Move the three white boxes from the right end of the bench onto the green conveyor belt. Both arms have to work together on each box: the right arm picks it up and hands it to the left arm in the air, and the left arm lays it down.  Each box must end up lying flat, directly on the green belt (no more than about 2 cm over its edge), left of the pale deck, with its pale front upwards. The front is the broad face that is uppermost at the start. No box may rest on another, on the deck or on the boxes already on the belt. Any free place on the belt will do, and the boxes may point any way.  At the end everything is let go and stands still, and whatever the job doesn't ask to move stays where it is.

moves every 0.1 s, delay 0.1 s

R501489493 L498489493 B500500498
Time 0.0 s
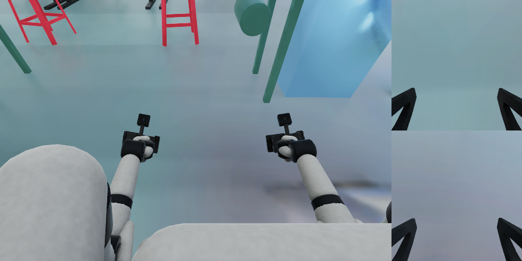C546 R590654386516564575597477499089e577604268 L445655386486565575597523498089e456604268

R503477487 L495478486501499499500
R505463481500501500500 L491463480502498498500
R509459475 L488460473500498498500
R508454475499501500500 L489457473501499498500
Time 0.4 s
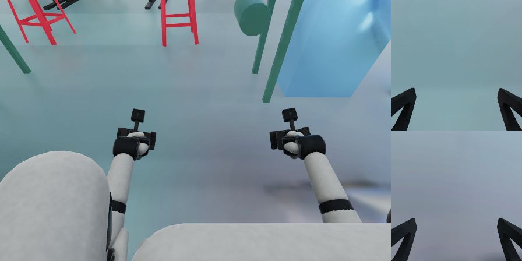C546 R590640380516564575598478498089e579605262 L442640380486563576598520502089e454605261

R508454476e505503486 L488456474501499498500
R507454478499501500500e504501491 L489457475500499497500
R506454479 L490455478501500497500
R505452482499500501500 L489454480502500498500
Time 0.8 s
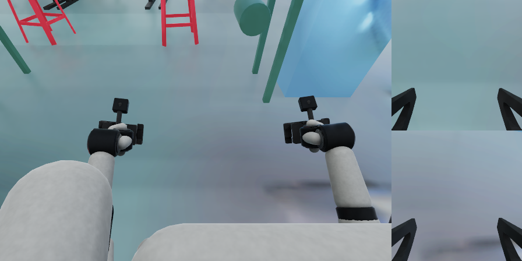C546 R594623371518566573597478496089e582606258 L437623371486562577599517505089e451606255

R507451483 L488454481501500498500
R505449485500499501500 L489454482500499498500
R506443488501500500500 L488451484501499498500
R506444490 L489447487502500498500
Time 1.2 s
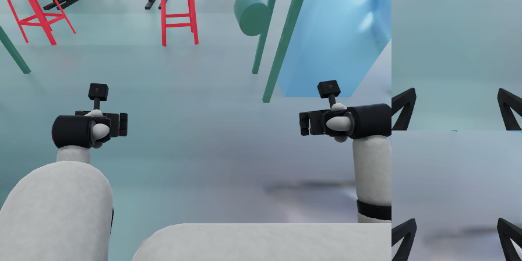C546 R596602362516568571598482495089e588601260 L431602363486562578599512507089e446602255

R509444490500500499500 L487448488502500498500
R512444491503498499500 L485446487
R509462495501500498500 L490462493
R500481498497502499500 L498483498
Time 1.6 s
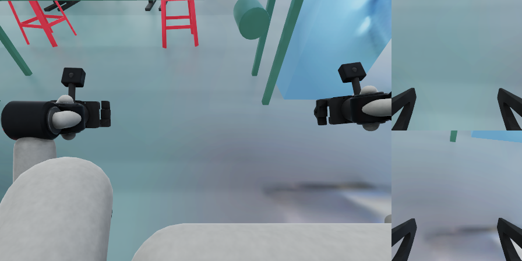C546 R598586356517566573598480495089e592593257 L422586356488560579599510508089e438596252

R502472496499500500500 L495477494500500499500
R504474495498502500500 L492478493
R509462494500501499500 L489462494501499499500e491461493
R501471496498501500500 L497475496e491462488
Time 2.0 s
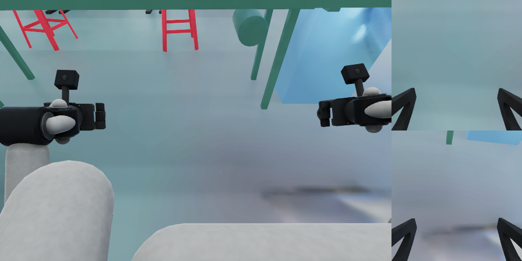C547 R600594358514567573598482497089e597598260 L424594354489559580599507509089e441601249

R506460495500500499500 L484463493
R501471496497501500500 L494477495
R508461496500500499500 L489466494500499499500
R501472497497502500500 L495478496
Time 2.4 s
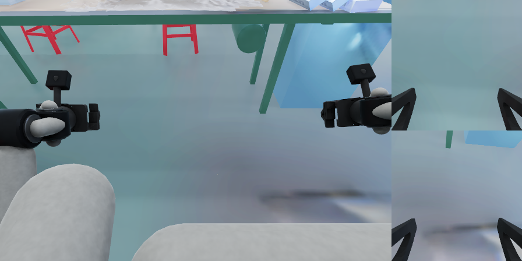C545 R601588356515567573598482497089e596593258 L418588353488558580599507510089e436594247

R508461496500501499500 L489465493e493461492
R501471497497502500500 L496477495e493462488
R507461497500500499500 L486464495500498501500
R501471498497501500500 L493478496
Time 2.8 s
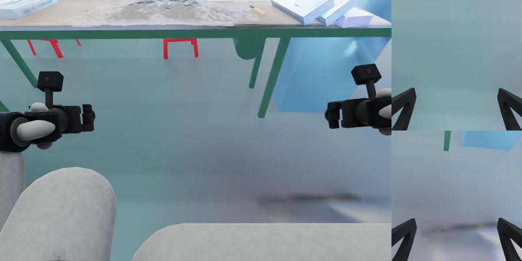C545 R600588353516567572598482495089e594593255 L412589352488558581599506510089e430594245

R508461497500500499500 L489465494
R502471498497502500500 L495476496e494462489
R508461498500501499500 L489464496500499499500e491459493
R502472499497502501500 L494478496
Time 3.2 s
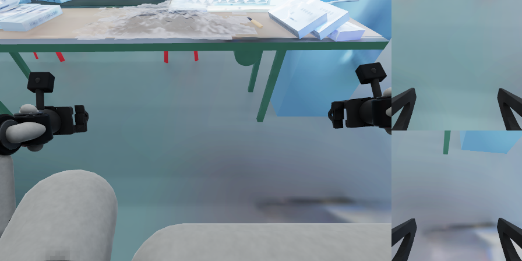C546 R604588352516567572598482495089e598593255 L412589351489557581599504510089e432594243

R508461498500501500500 L487464495
R503471499497502500500 L493476496
R508461499500500499500 L489464496500500499500
R502472499497502500500 L496476497
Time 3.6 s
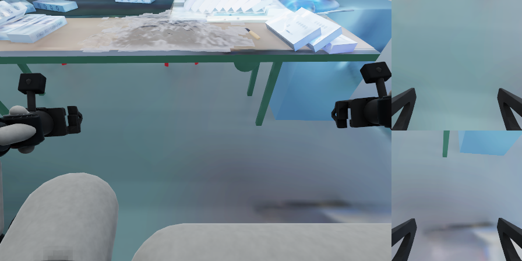C546 R609588352515568572598483496089e602593254 L411589349488557581599503512089e433592241

R508460499500501499500 L489464496
R502471500497502501500 L496476498e495461491
R508461500500501499500 L489463497500499500500e492458494
R503471500497503500500 L494476496
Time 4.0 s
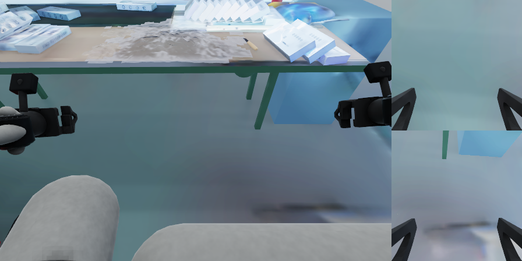C546 R610588351517568571598482494089e602593254 L407589349489556582599502511089e430592240

R506460500500500500500 L488464496
R503470500497502500500 L493477497
R507460501500500499500 L489463497500500500500
R502470501497502500500 L495475498
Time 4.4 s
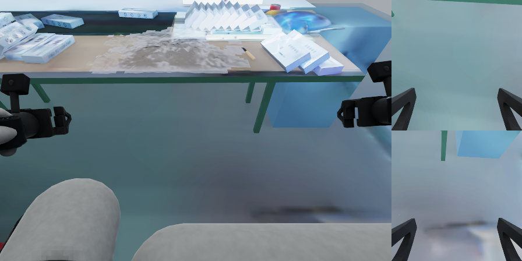C546 R614587353516569571598483495089e606590255 L406588349488556582599502513089e432589239

R507459502500501499500 L490464497
R503469501498503500500 L496476498
R506458502500500499500 L491463497499499499500e493459497
R503468502498502500500 L496474498e496461493
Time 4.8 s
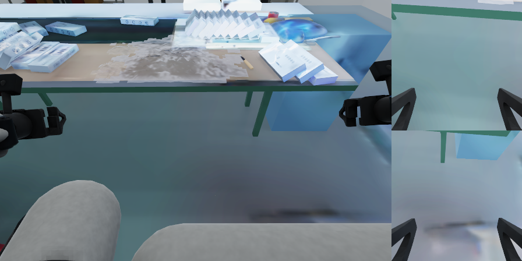C547 R611585348516569570598483494089e602588251 L399586344490556582599500512089e425586234

R507458503500500499500 L489462497
R503469501498503500500 L493476497
R506459502501501499500 L491464497
R502468502498503500500 L497475498
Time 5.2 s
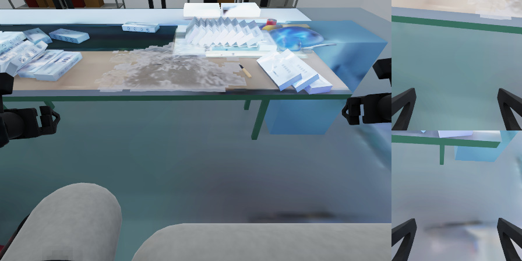C546 R614584350517569570598483493089e605586253 L397585345489556582599500513089e425584235

R504459503500500500500 L492463498500500500500
R503468502498502500500 L496474499
R506457503501500499500 L492463497
R503468502498502500500 L496474498
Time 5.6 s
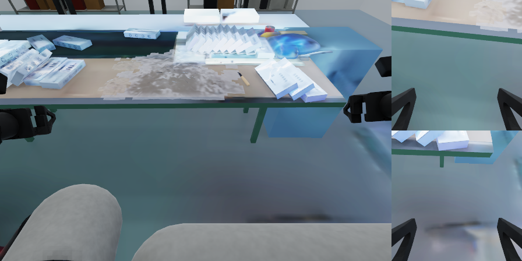C547 R612585347519570569598483491089e599588250 L391586347491555583599500511089e418586235

R505459503500500499500 L492462497
R503469502498503499500 L497474498
R503464503 L494470498
R503460504500500500500 L495466498
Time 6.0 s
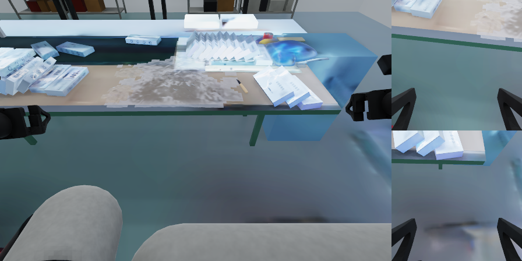C547 R616583351518570569598482493089e606585254 L392584342488555583599500514089e424583232

R501469502499502500500 L496474498
R501481502 L499486499
R499491501 L501497499
R498494500 Le500496499
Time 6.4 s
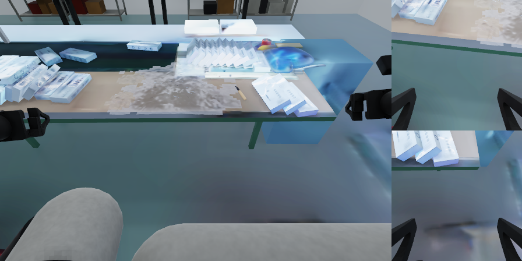C546 R614586352519570569598482490089e602588256 L389587345489556582599500513089e421586234

R500496500 Le500502501
R501498500
hold
hold
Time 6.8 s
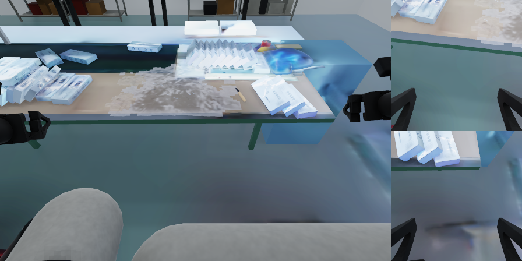C546 R614588352519570568598482490089e602589256 L388590345489556582599500513089e421587233

R500498500
R500498500
R500498500
R500498500
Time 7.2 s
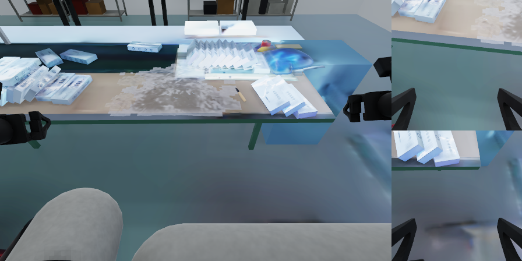C546 R614588352519570568598482490089e601589256 L388590345489556582599500513089e421587234

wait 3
B504502498
B509505495
B513508494
B515510493
B516511492
B516511492
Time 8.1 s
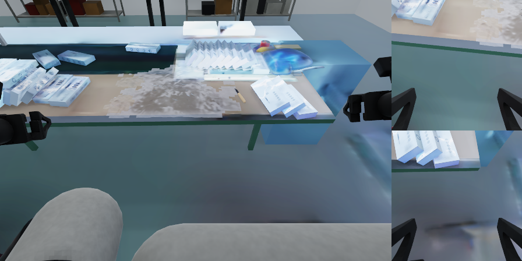C546 R613584354519570569598482491089e601586258 L387586346489556582599500513089e421583235

B516511492
B516511492
B516511492
B516511493
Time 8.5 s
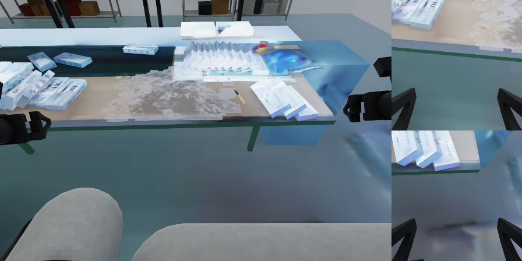C546 R616586356519570569598482492089e605587259 L391588346488556582599500514089e425585235

B516511493
B516511492
B516510492
B516510492
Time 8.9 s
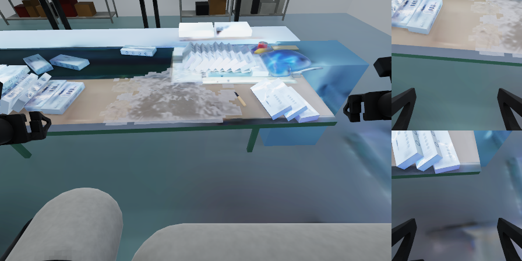C546 R616587355519570569598482492089e605589258 L390589345488556582599500514089e425586234

B516511492
B516511493
B515511493
B516511493
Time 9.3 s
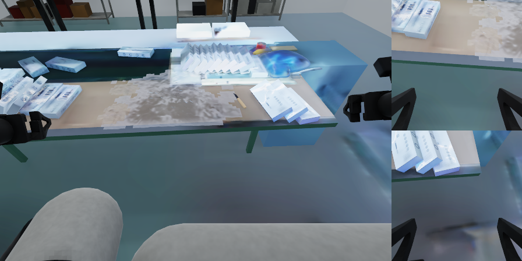C546 R615588357520570568598482490089e602589260 L389590349489556582599500513089e422587238

B515511492
B516511492
B516511492
B516511492
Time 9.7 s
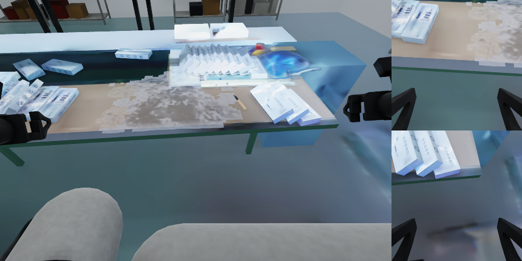C546 R615591356519570569598482491089e603592260 L389593348489556582599500513089e423590237

B516511493
B516511493
B516511492
B516511492
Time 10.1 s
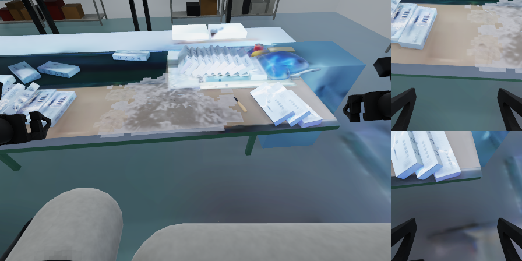C546 R615587353520570568598482490089e602589257 L389589347490556582599500512089e422586236

B516511492
B515511492
B515511493
B515511493
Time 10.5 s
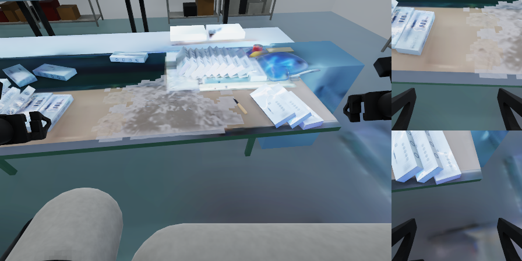C546 R615588357519570569598482491089e602590260 L389591349489556582599500513089e422587238

B516510493
B516510492
B516511492
B516511492
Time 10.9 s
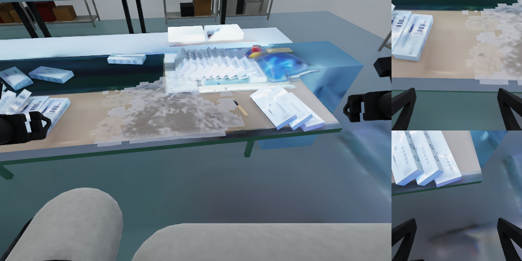C546 R618590354519570569598482492089e607592257 L392593343488556582599500514089e427590232

B516511492
B516511492
B516511493
B516511493
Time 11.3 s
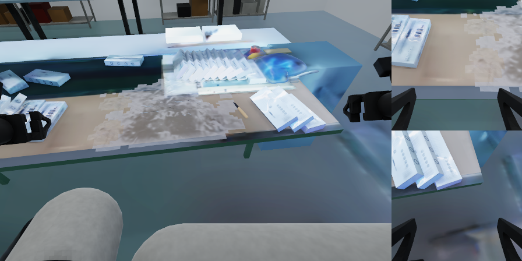C546 R619586354519570569598482491089e608587257 L393588344488556582599500514089e428585233

B516511492
B515511492
B515511492
B515511492
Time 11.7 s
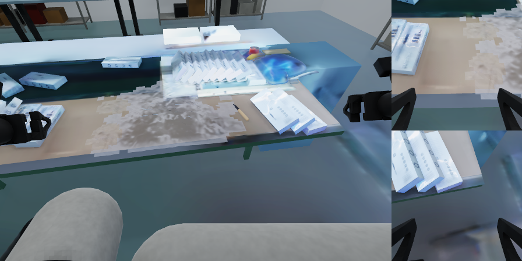C546 R614586355519570569598482491089e602587258 L388588346489556582599500513089e422585235

B516511493
B516511493
B516511493
B516511492
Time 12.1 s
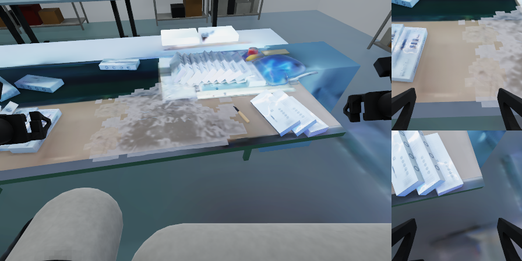C546 R615587354519570569598482491089e603588257 L389589344488556582599500514089e423586234

B516511492
B516511492
B516511492
B515511493
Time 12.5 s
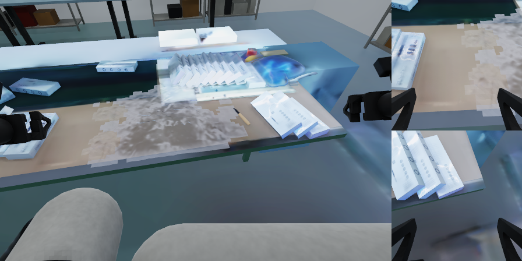C546 R616587355519570569598482491089e604588258 L390589346489556582599500513089e423586235

B515511493
B515511492
B516511492
B516511492
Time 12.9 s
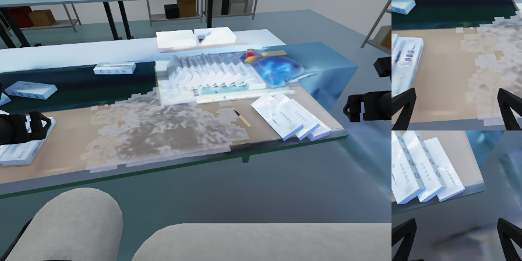C546 R614588354519570569598482491089e602590257 L388590346489556582599500513089e422587235

B516511492
B516511493
B515511493
B515511492
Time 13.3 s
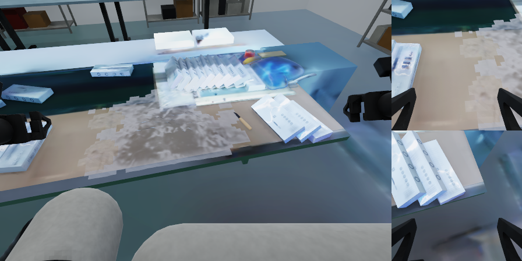C546 R614588355519570569598482491089e602589258 L388590347489556582599500513089e422587236

B515511492
B516510492
B516510492
B516511493
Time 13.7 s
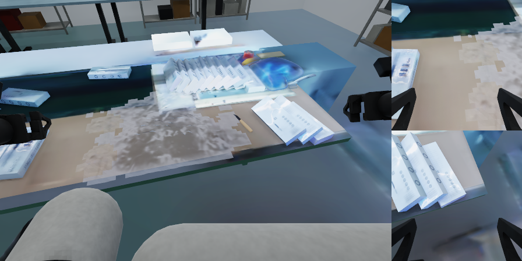C546 R617586355520570568598482490089e604588259 L391588348489556582599500513089e424585237

B516511493
B515511492
B515511492
B515511492
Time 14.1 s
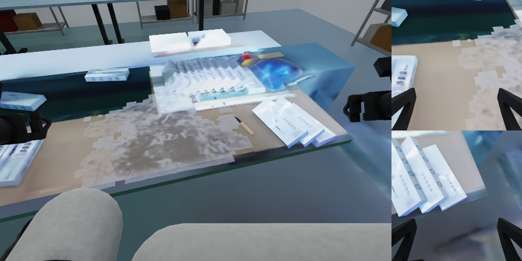C546 R614587353520570568598482490089e601589256 L388590346489556582599500513089e421586234

B516511493
B516511493
B516511493
B516511492
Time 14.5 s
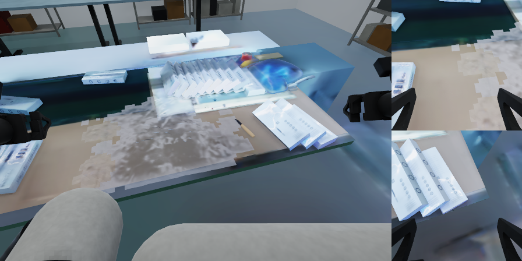C546 R614587354519570569598482491089e602589258 L389589346489556582599500513089e422586235

B515511492
B515511492
B515511492
B516511492
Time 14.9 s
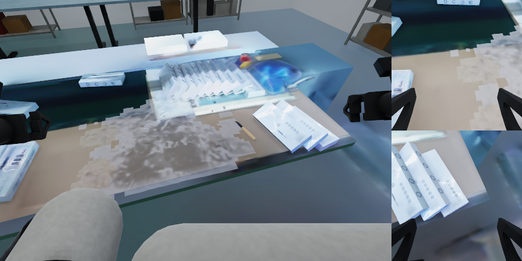C546 R615586352519570569598482491089e603588255 L389588343489556582599500513089e422585232

B516511493
B516511493
B516511492
B515511492
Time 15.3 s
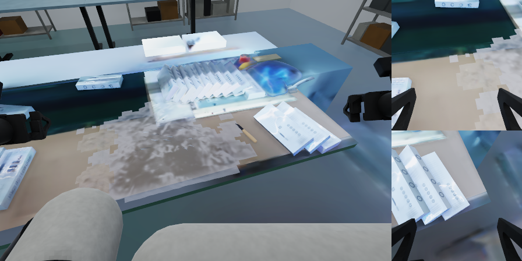C546 R617586353520570568598482490089e604588257 L391589346489556582599500513089e424586235

B515511492
B515511493
B515511493
B516511493
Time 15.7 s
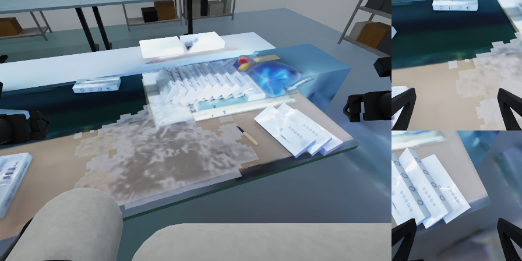C546 R615589353519570569598482491089e602591256 L389592345489556582599500513089e422589234

B516511492
B516511492
B516511492
B515511492
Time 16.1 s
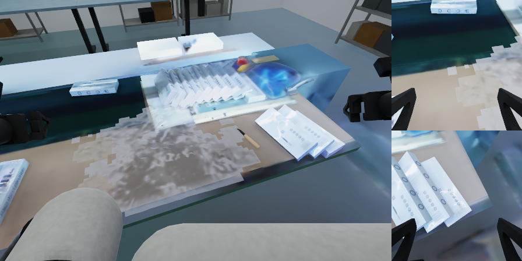C546 R617586355519570569598482491089e605588259 L391589346488556582599500514089e425586235

B515511493
B515511493
B515511492
B516511492
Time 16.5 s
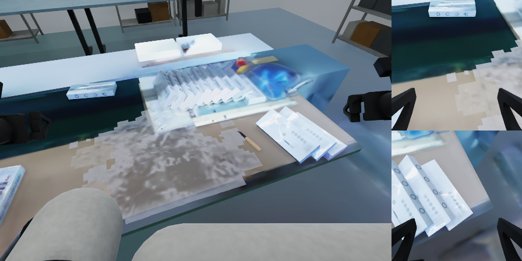C546 R612588357519570569598482492089e601590260 L387590346488556582599500514089e421587236

B516511492
B516511492
B516511493
B515511493
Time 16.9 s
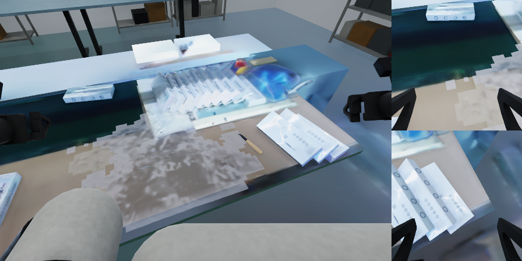C546 R613588351520570568598482490089e600590254 L387590344489556582599500513089e420587233

B515511493
B515511492
B515511492
B515511492
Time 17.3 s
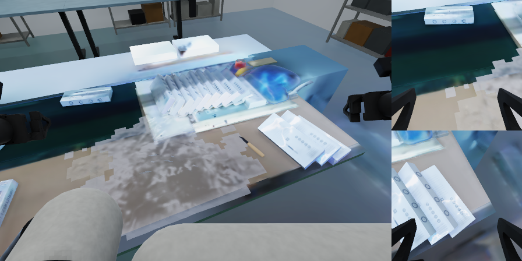C546 R614589352519570569598482491089e602591255 L388591344489556582599500513089e422588233

B516511492
B516511492
B516511493
B515511493
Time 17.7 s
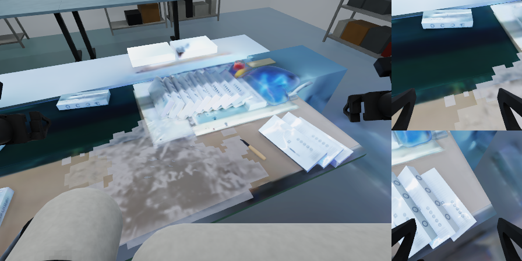C546 R616584357520570568598482490089e603586260 L390587349489556582599500513089e423584238

B511508495
B507505497
hold
hold
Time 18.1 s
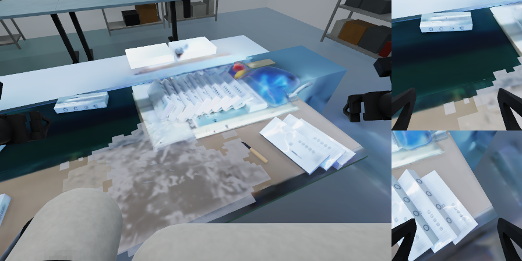C545 R615585356518570569598482492089e605587259 L389588344487556582599500515089e425585233

hold
hold
R493506501499496498500
R487514503499492495500
R480523503498488493500
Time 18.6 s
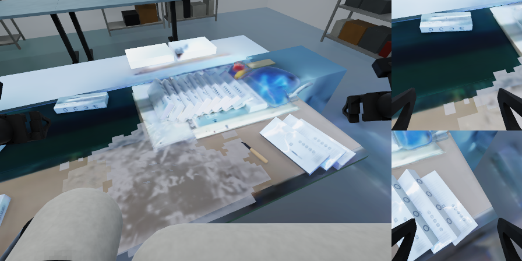C545 R613588357517569570598479497089e607585256 L389588343487556582599500515089e425585233

R477528501497486491500
R482521500497490493500
R482521499497490493500e506493491
R479523501499488492500e507491491
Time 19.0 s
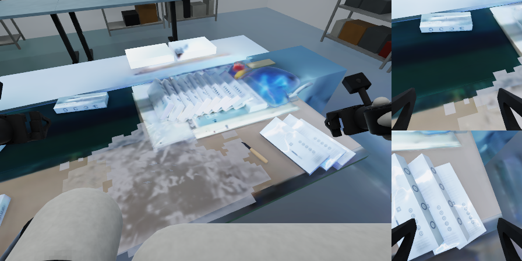C545 R606597357515570570594468512089e612581250 L389588343487556582599500515089e425585233

R480521500498489494500
R482522497497490494500
R479522499498488492500
R479520498498489494500
